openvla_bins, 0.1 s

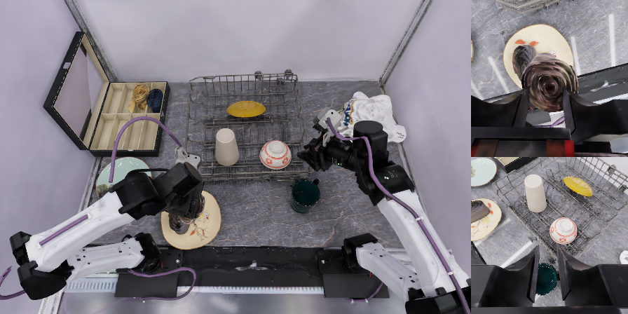R 188 -18 803, -68 -33 66, 67 -65 36, 28. L -134 133 821, 20 4 98, 95 22 -21, 48. Camera 950, -4 -50 -87

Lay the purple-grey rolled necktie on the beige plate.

128 128 128 128 128 128 85 129 131 134 127 127 128 12
